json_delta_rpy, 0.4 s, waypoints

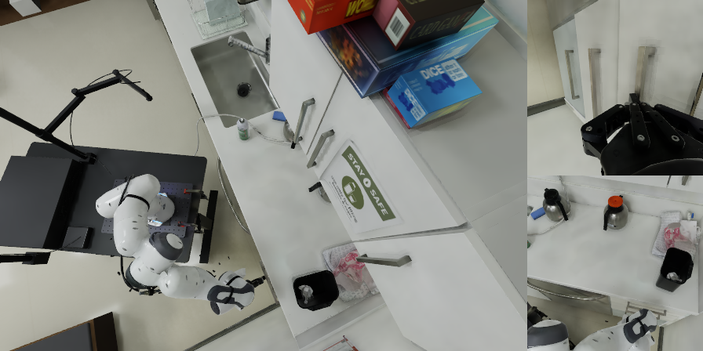R 581 -333 -115, 60 31 -73, 65 35 68, 0. Camera 576 -192 1296, -2 31 -95, 100 6 0

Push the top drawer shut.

{"arm": {"position": {"x": 13.4, "y": 2.2, "z": -12.7}, "rotation": {"roll": 0.0, "pitch": 0.9, "yaw": -1.1}}}
